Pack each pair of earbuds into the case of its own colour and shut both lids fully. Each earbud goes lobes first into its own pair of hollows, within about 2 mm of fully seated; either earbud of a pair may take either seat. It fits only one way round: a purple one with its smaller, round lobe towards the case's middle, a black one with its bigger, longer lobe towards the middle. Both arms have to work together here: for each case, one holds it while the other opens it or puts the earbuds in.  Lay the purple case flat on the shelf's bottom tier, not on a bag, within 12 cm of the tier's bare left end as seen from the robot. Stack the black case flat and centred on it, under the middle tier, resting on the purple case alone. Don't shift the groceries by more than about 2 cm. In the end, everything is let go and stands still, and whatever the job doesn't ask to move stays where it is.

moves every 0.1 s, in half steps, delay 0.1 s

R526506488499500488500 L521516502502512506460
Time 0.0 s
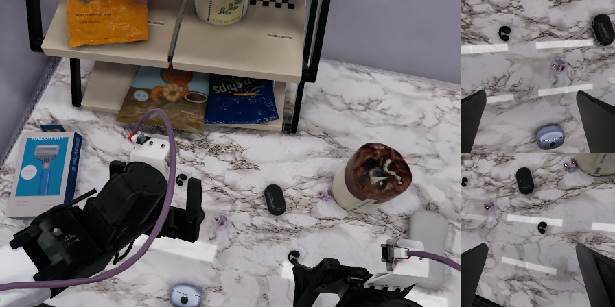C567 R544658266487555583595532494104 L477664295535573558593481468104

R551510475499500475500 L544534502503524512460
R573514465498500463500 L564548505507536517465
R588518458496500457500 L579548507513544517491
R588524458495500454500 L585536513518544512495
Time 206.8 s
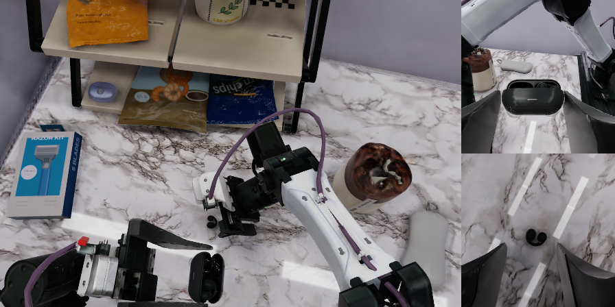C567 R493687295422559479475502597058 L493637262596474493493503400069

R491532498
R491528498
R493524496
R495520495
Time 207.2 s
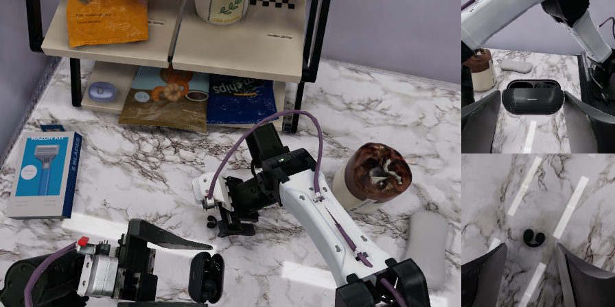C567 R492689296422560479475502597058 L493637262596474493493503400069

R495518495
R494518493
R494518493
R495516495
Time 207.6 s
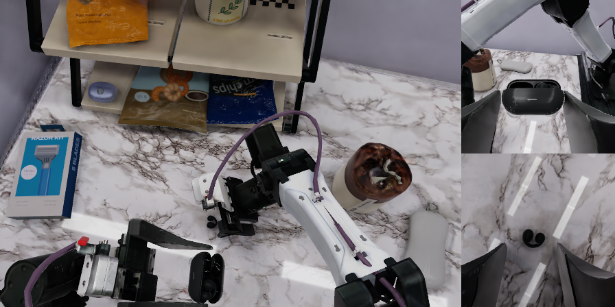C567 R492690295422560479475502597058 L493637262596474493493503400069

R495510497
R498504501
hold
hold
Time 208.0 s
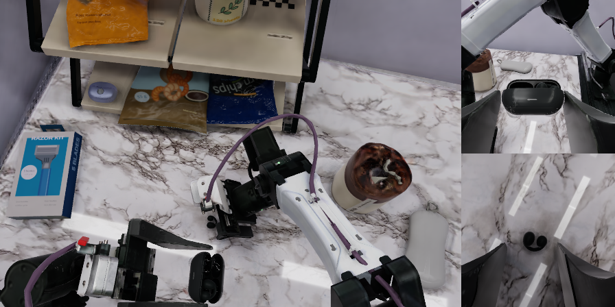C567 R492692295423559478475503597058 L493637262596474493493503400069

hold
R500502500
R498502501
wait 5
R498502501499500498495
R498502501499500498495
R498502501499500498490
R499502498499500498490
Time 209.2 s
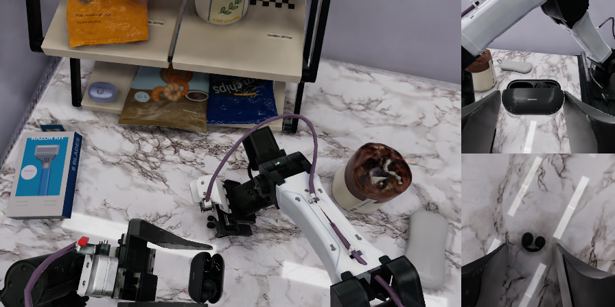C567 R491692295422559479475502597053 L493637262596474493493503400069

R501502498499500498490
R501502498498500499490
R503502497498500499490
R503500497498500499490
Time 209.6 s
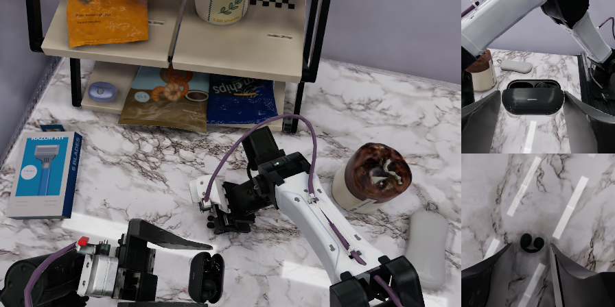C567 R491692296422560479475502597040 L493637262596474493493503400069

R501500498498500499490
R501500498498500499490
R501500498498500499490
R503500495498500501490
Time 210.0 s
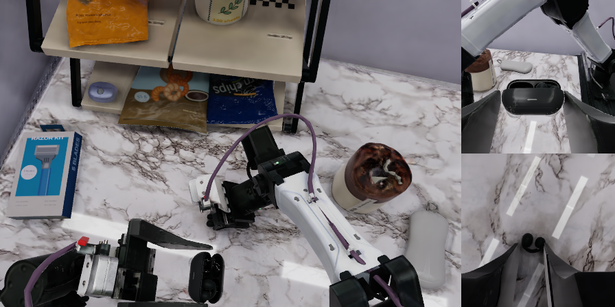C567 R491692296422560479475502597027 L493637262596474493493503400069

R503500495498500501495
R501500498500500500495
R501500498500500500495
R501500496500500500505
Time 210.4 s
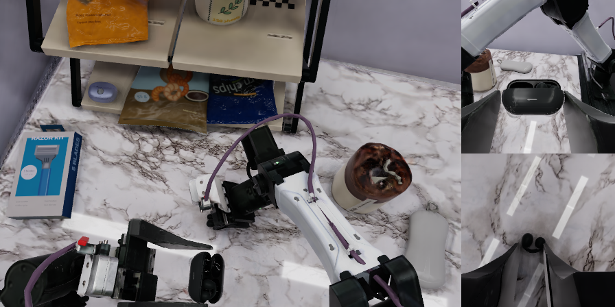C567 R491692296423560479475502597027 L493637262596474493493503400069

R501500498
hold
R501500498
R501500498
R501500498
R501500498
R501484498
R501466498
R507442494
R510416491
R527380486505502495500
R540342487511502495500
R533350499518502499500
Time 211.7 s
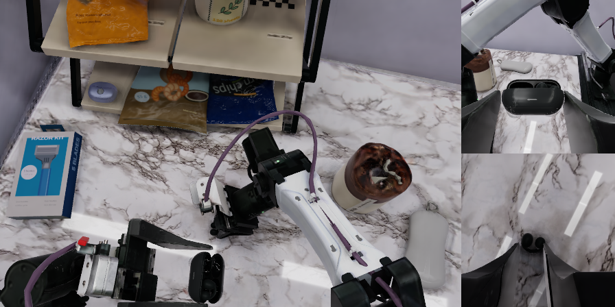C567 R494688290426562473476513596027 L493637262596474493493503400069

R538338495523502500500
R553346489522504498500
R559344473519504493500
R557332465519504493500
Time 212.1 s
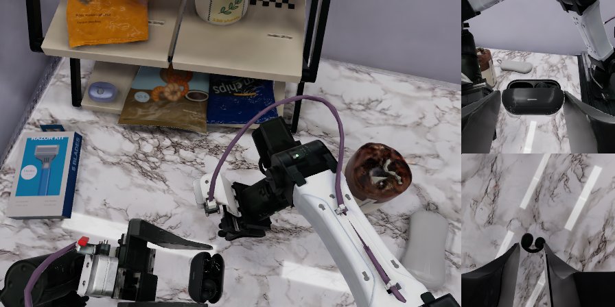C567 R500670286428565476477511597027 L493637262596474493493503400069

R537360477520502496500
R523362464517502495500
R515366452515502494500
R506356440514502490500
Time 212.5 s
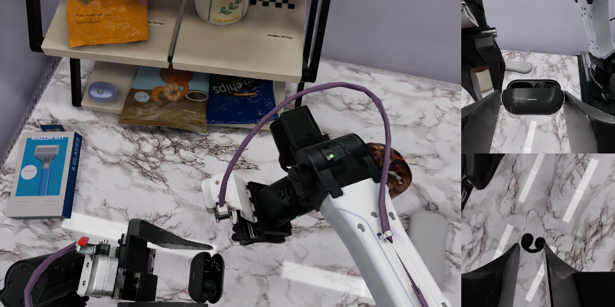C567 R504655282430569479479508597027 L493637262596474493493503400069

R497340430516504491500
R495370445515504496500
R490394444511506495500
R489416447507506494500
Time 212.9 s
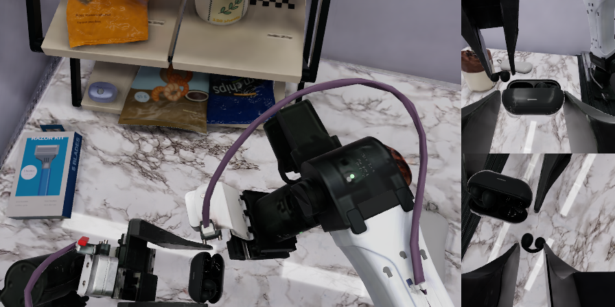C567 R502637273434573481478505597027 L493637262596474493493503400069

R486442465505506495500
R487456475508504498500
R494466487509504502500
R499472496509504504500
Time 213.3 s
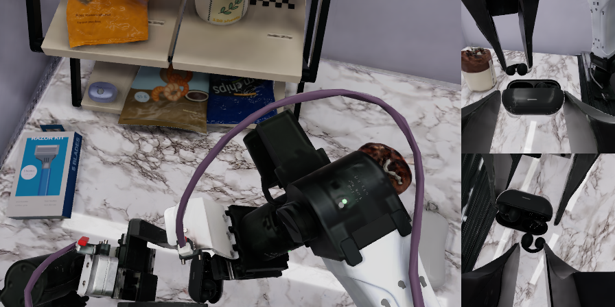C567 R500634268437576481480508598027 L493637262596474493493503400069

R496476499512504505500
R490478501512502507500
R488474503515502508500
R489466512519502509500
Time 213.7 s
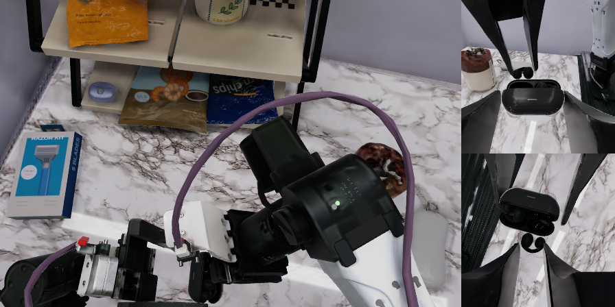C567 R500636266439577479481513597027 L493637262596474493493503400069

R489464513520500511500
R489464513520500511500
R489464513518500512500
R489464513518500512500
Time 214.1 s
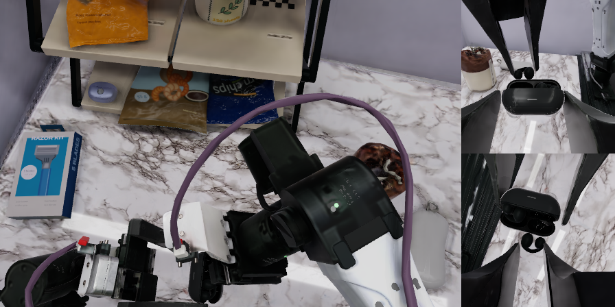C567 R500636266440577479482512598027 L493637262596475493493503400069

R489466513518500512500
R493472510515500510500
R494480508510500507500
R497490503
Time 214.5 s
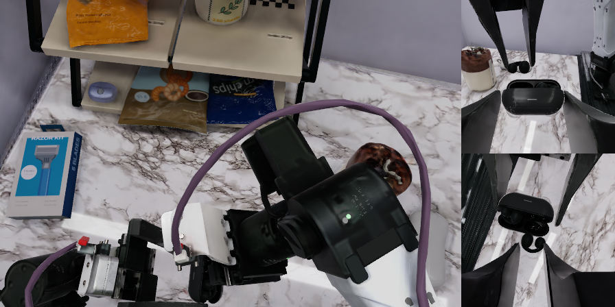C567 R499633268437576485482504598027 L493637262596475493493503400069

hold
R498506501
R498504501
R498504501
R498504501
R498506501
R498506499
R498506499
R500506500
R500506500
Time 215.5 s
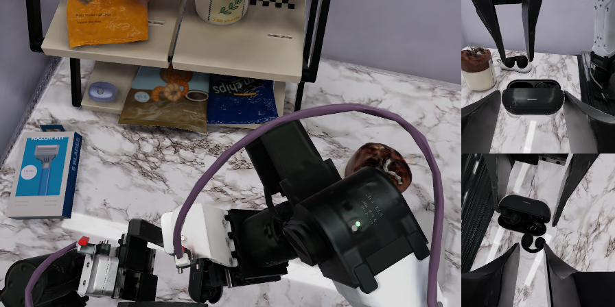C567 R499631268435575487481502598027 L493637262596475493493503400069

R500506500
R500504500
hold
hold
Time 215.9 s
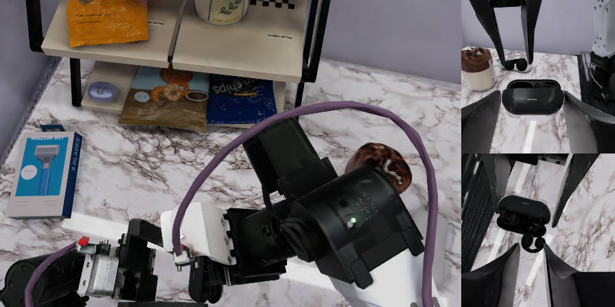C567 R498632268436575486481503598027 L493637262596475493493503400069

hold
R497504497
R493510496
R491514496
R486518496
R485516498
R485512498504498501500
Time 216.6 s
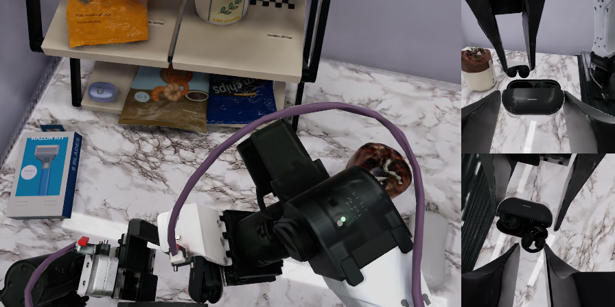C567 R497635267436575484481505598027 L493637262596474493493503400069

R489506499507498502500
R494502500507500502500
R498498501506500500500
R500496500
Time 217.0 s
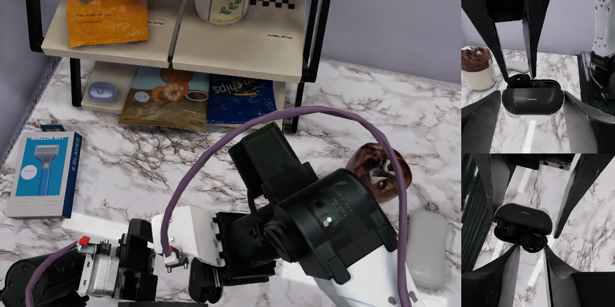C567 R496636267436575484481505598027 L493638262597475493493503400069

R502494499
R501494498
R501494498
R502496499
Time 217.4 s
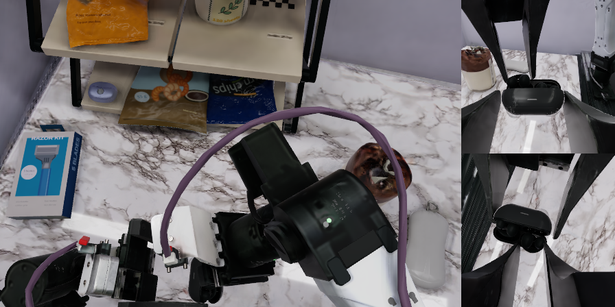C567 R495636267436575484481504598027 L493637262596475493493503400069

R504496499
R505498503
R505500503
R505502503
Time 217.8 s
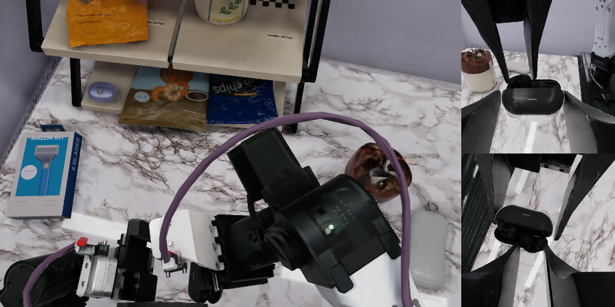C567 R495635267436575485480503598027 L493637262596474492493504400069

R504500501 L502504499
R504502501
hold
hold
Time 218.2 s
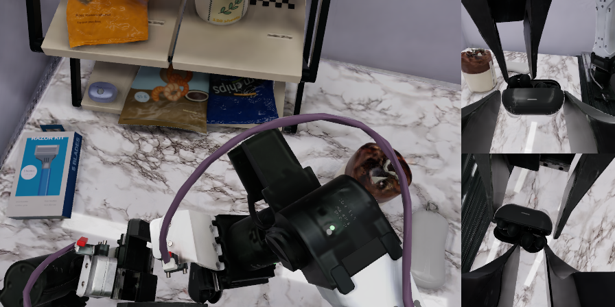C567 R495635267436575486480502598027 L493637262596474493493504400069

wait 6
R496502499
R492504500
R490506501
R488508503
R484510502
R482510503
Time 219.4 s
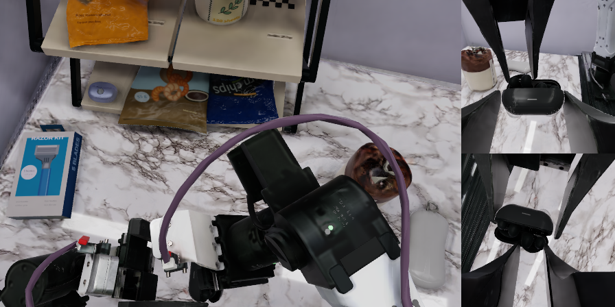C567 R495636267436576486481503598027 L493638262597475493494503400069

R480510504
R480510504
R483510505 L499496498
R487508506 L499496498
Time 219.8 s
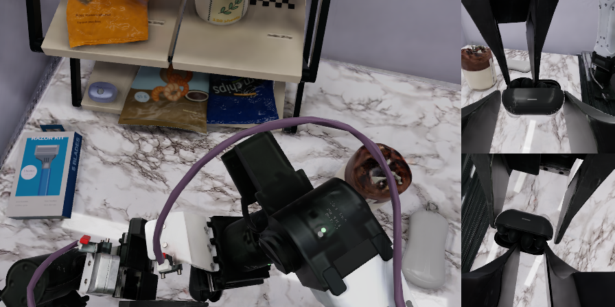C567 R494636267436576486481502598027 L493638262597475494494502400069

R489508505 L499496498
R489508505 L499496498
R491508505 L499496498
R491508505
R491508505
R493508504
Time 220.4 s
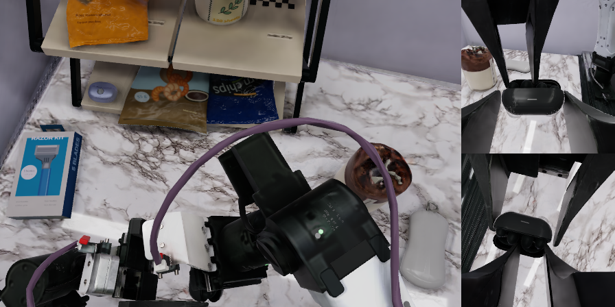C567 R493636267436576486481502598027 L493638262596475493494503400069

R493508504
R495508504
R497506503
R497506503
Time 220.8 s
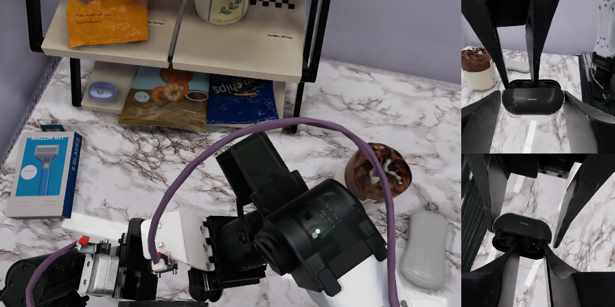C567 R493637267436576486481502598027 L493637262596475493494503400069

R497504503
R497504503
R497502503 L499496498
R496500501 L499496498
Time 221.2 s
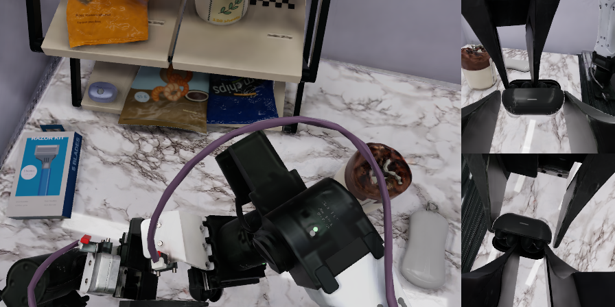C567 R493637267437576486481503598027 L493638262597475494494502400069

R496498501 L498494499
R499498502501500502514 L499494498
R501496502501500502506 L499494498
R499496502 L499494498
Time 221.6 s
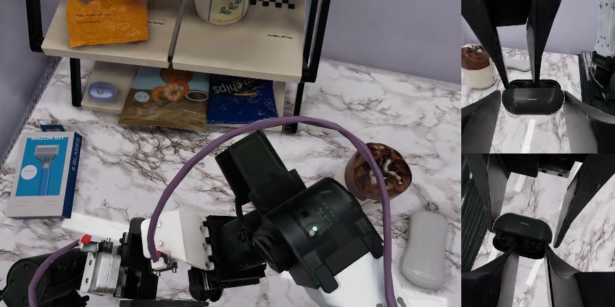C567 R493638267437576485482504598036 L493638262597476494494502400069

R497496505 L499494496
R497494503 L498494499
R497494503 L498494499
R497494503 L498494499
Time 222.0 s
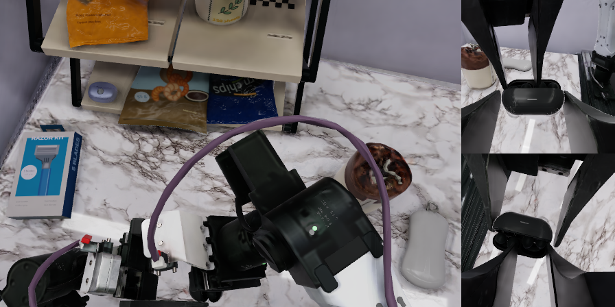C567 R493638267437576485482504598033 L493638262597476493494502400069

R497496503 L499494498
R497494503 L498494499
R497496503 L498494499
R501492504 L498494499
R505488503 L499494498
R509484504 L498494499
R513482502 L500496500
R517482501
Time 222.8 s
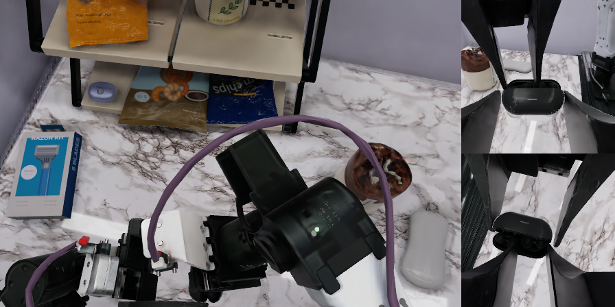C567 R493637267437576486482503598032 L493637262596474493494504400069

R521482502 L501506502
R528482504 L501510502495500504490
R534480503 L502512501493500504490
R538482502501516502500 L503514503493500506490
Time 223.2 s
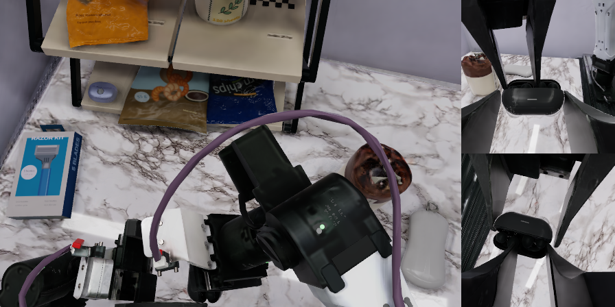C567 R493635267435574484480504598032 L493635262596472493494506400069

R541486497499530504500 L502516501493500506490
R540490489498544507500 L503516503493500506490
R544482487498554507500 L501510504495498504490
R539478491499544504500 L500506508
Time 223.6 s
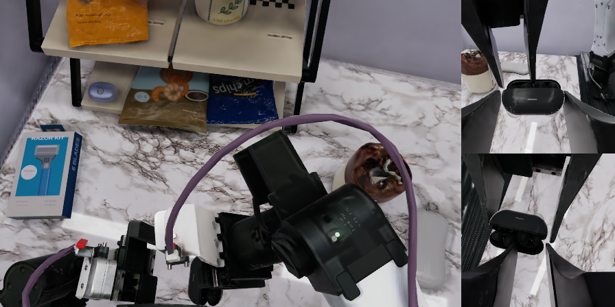C567 R495635267430571490489504599032 L493637261596474491492505400069

R535482498498532501500 L500504508
R521484507502520499500 L500506508
R518490505501514498500 L502506506
R521490500501510498500 L501506504
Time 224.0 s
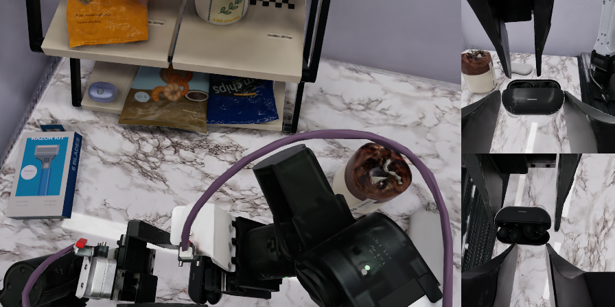C567 R497634267429570498502505600032 L493636262596473493494504400069

R520490498501508498500 L501506502
R520490496501506498500 L501508502
R515488494 L500508500
R508490491 L500508500
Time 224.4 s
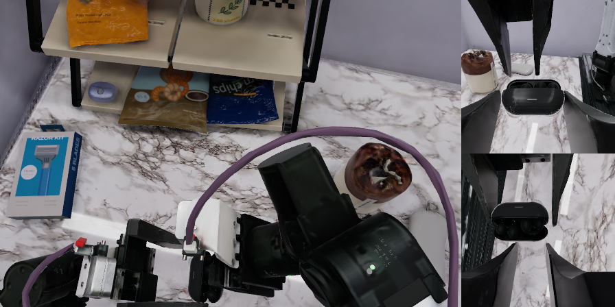C567 R499634267429571500505505600032 L493636262596473493494504400069

R504494493 L499508498
R502502493 L500508500
R501506496 L501508498
R501506496 L499506498
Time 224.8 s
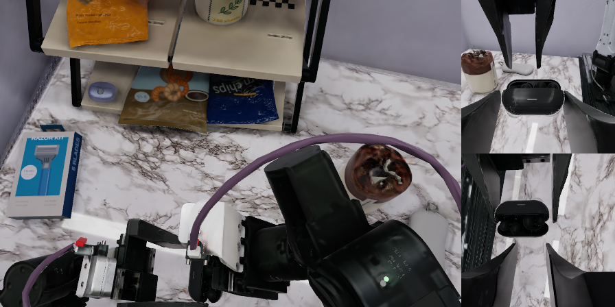C567 R500632267429570502506503600032 L493636262596473493494504400069

R499506498 L499506498
R499504498 L500504500
R498504501
R499504502
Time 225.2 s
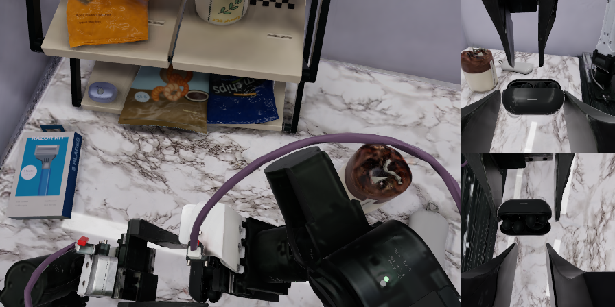C567 R500632266429571501506504600032 L493637262596474494494503400069

R499504502
R497504503
R499502502
R499502502
R499504502
R499502502
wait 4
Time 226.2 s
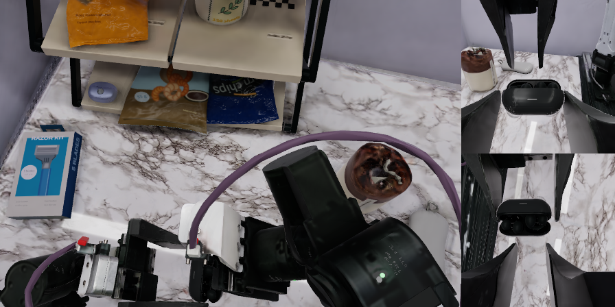C567 R500633266430571501506505600032 L493637262596474494494503400069

hold
R504508491503500510495
R508520483503500518495
R510530478504500522490
R503514482512498526492
R491498496518496526494
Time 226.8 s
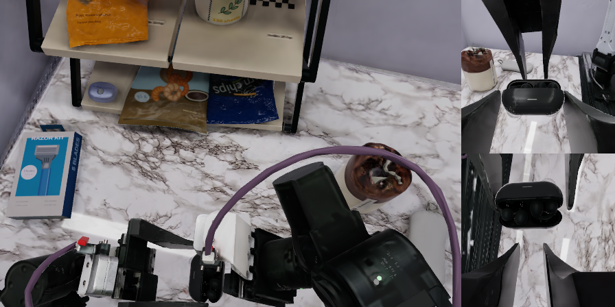C567 R503641263429570498508510599024 L493637262596474494494503400069

R484498502517496522500
R475500507513496517500
R471504508510496514500
R467492507510498512500
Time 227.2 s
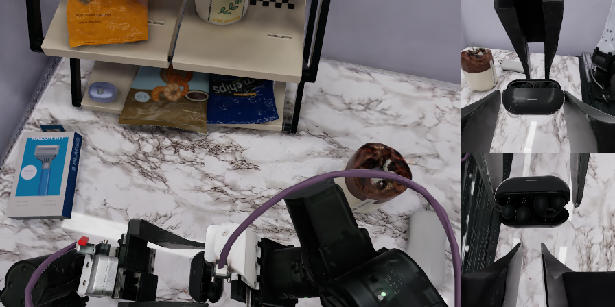C567 R503644262425566501507507600021 L493637262596474494494503400069

R464484504507498510500
R463476500507498509500
R466472499504498507500
R472464504504500505500
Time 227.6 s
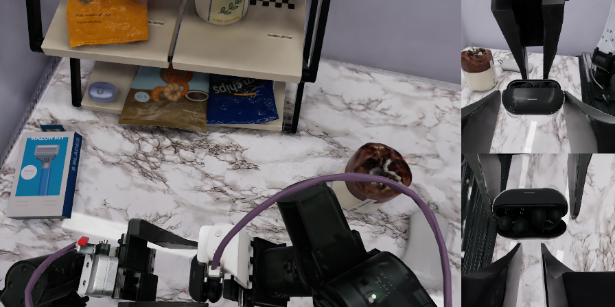C567 R500644263423564501506505600021 L493637262596474494494503400069

R475458507505500505500
R479456506504500505500
R476456505505500505500
R482456503504498505500
